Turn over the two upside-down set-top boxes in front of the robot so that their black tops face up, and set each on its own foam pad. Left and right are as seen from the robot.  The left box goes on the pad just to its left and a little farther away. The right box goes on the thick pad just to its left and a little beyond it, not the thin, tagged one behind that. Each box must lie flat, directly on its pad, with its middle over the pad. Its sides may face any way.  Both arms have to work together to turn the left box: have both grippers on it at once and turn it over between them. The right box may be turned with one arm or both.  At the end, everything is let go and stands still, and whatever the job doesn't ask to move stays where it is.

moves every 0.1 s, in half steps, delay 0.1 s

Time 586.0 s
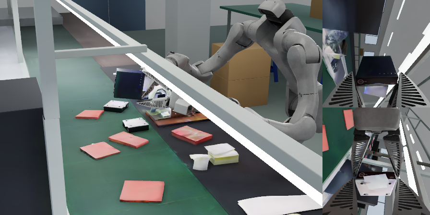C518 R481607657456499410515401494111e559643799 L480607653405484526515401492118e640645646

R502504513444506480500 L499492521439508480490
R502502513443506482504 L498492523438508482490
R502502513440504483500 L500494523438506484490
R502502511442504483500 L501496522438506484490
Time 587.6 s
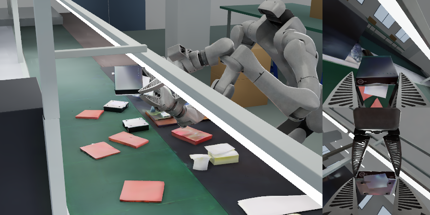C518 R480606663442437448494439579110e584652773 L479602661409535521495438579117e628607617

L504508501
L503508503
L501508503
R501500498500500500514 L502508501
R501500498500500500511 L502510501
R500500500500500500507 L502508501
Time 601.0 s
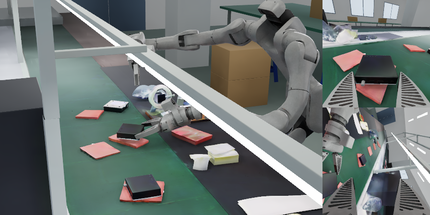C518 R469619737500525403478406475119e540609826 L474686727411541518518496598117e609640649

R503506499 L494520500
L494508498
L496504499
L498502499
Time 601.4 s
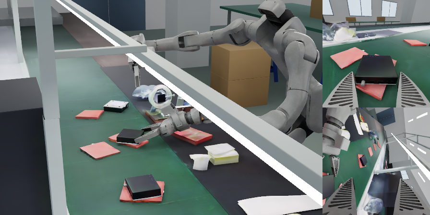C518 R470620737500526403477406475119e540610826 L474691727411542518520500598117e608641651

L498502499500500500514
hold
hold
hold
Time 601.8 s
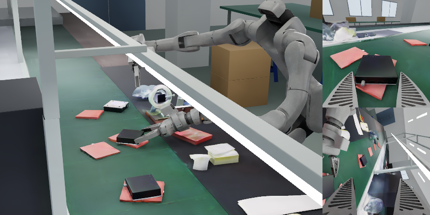C518 R470620737500525403477406475119e540610825 L474691727411542518520500598118e608641651

hold
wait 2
L507490498
L514484497
L534472489
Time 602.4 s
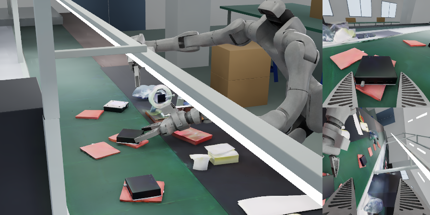C518 R470620737500525403477406475119e540610825 L474689728411541518520500598119e609640650

L552462485
L560454486
L562454486e547504476
L549468488e539506486
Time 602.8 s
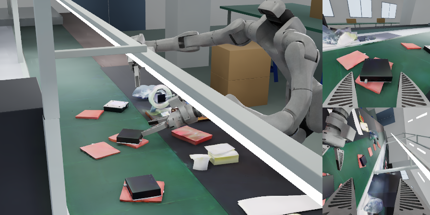C518 R470620737500525403477406475119e540610825 L483680725410541518520500598119e614640646

L537486496
L518496496
L508502496
L503506497
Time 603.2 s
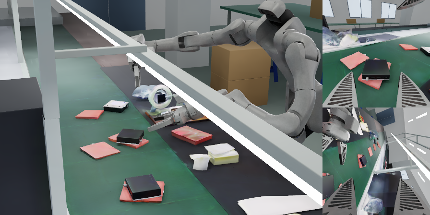C518 R470620737500525403477406475119e540610825 L488676725411541518520500598119e619640644

L503504497
L503504497
L501504496
hold
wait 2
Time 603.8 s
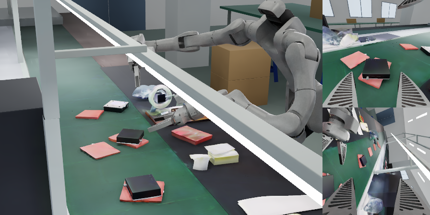C518 R470620737500525403477406475119e540610825 L489676725411541518520500598119e619640644

hold
hold
hold
hold
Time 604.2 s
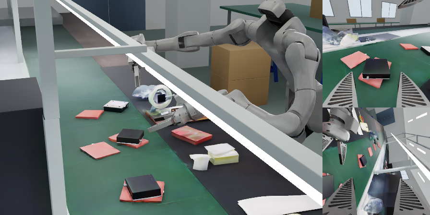C518 R470620737500525403477406475119e540610825 L489676724411541518520500598119e619640644

hold
hold
hold
hold
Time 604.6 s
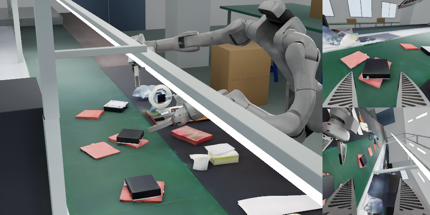C518 R470620737500525403477406475119e540610825 L489676724411541518520500598119e619640644

hold
hold
hold
hold
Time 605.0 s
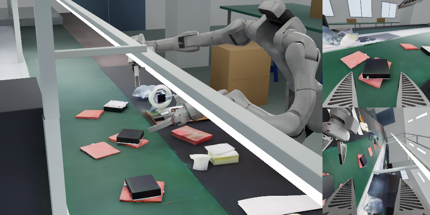C518 R470620737500525403477406475119e540610825 L489676724411541518520500598119e619640644

done
